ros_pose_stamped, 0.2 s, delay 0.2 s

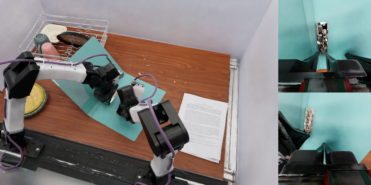R 271 -67 19, 57 35 -74, 5 -92 -39, 0. L 303 25 18, 32 -10 -94, -29 -96 0, 26. Camera -241 -282 945, 56 15 -82, 26 -97 0
right_pose: {position: {x: 0.2708, y: -0.0672, z: 0.0194}, orientation: {x: -0.933, y: 0.036, z: -0.298, w: 0.197}}
right_gripper: {position: 0.0000}
left_pose: {position: {x: 0.3035, y: 0.0251, z: 0.0177}, orientation: {x: 0.975, y: -0.142, z: 0.169, w: 0.026}}
left_gripper: {position: 0.0259}

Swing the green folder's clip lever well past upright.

right_pose: {position: {x: 0.2637, y: -0.0743, z: 0.0089}, orientation: {x: -0.943, y: 0.035, z: -0.279, w: 0.179}}
left_pose: {position: {x: 0.3029, y: 0.0262, z: 0.0195}, orientation: {x: 0.975, y: -0.143, z: 0.170, w: 0.022}}
left_gripper: {position: 0.0198}
